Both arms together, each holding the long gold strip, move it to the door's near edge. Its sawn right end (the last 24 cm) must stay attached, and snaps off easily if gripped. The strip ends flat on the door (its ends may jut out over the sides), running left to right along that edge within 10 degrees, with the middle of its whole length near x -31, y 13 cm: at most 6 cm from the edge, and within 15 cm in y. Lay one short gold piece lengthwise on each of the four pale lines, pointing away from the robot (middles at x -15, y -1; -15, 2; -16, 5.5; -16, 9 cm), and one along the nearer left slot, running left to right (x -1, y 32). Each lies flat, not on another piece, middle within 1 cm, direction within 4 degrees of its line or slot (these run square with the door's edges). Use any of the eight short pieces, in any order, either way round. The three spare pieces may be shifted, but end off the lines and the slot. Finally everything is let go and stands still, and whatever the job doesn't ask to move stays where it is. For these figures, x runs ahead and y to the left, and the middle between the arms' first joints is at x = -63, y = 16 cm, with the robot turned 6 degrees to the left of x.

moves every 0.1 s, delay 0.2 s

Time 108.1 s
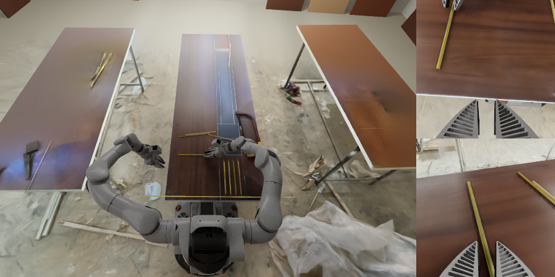C555 R501842456433572519525498597025e587734372 L436829424541591502506499400025e394706348

R505479500
R509475500
R512473499
R511478500
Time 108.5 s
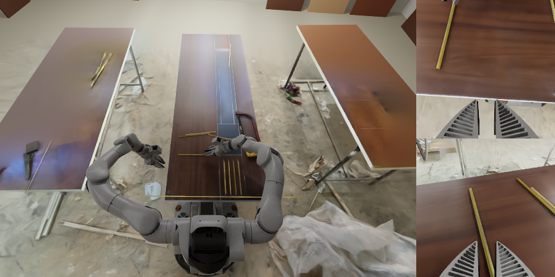C555 R501836455433572519525498597025e589729372 L436829424541591502506499400025e394706348

R510483501
R507493500
R504498500
R502502499
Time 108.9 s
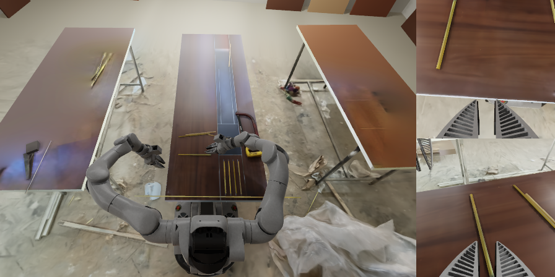C555 R504828455433572519525498597025e592721371 L436829424541591502506499400025e394706348

R502502499
R502502499
R502502499
hold
hold
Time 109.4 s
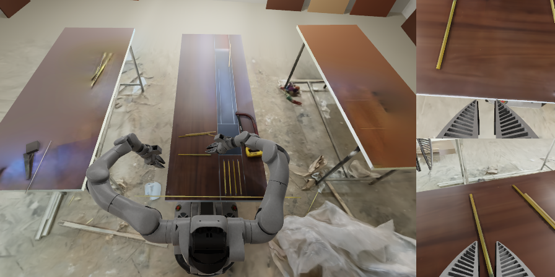C555 R504828455433572519525498597025e593721371 L436829424541591502506499400025e394706348

hold
hold
hold
hold
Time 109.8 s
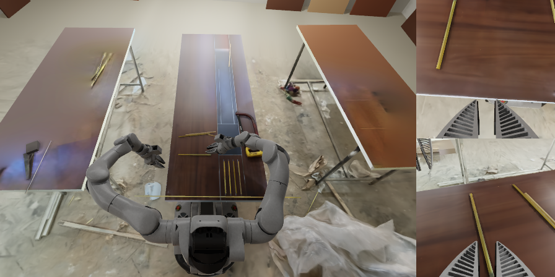C555 R505828455433572519525498597025e593721371 L436829424541591502506499400025e394706348

hold
hold
hold
hold
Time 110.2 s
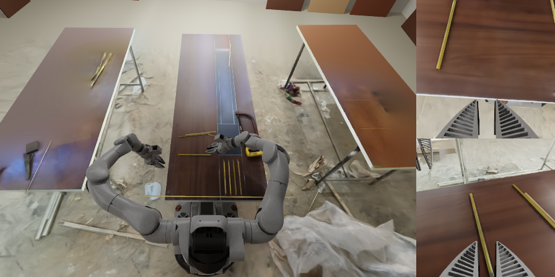C555 R505828455433572519525498597025e593721371 L436829424541591502506499400025e394706348

hold
hold
hold
hold
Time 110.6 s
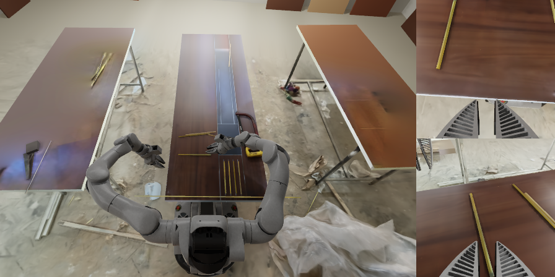C555 R505828455433572519525498597025e593721371 L436829424541591502506499400025e394706348

done
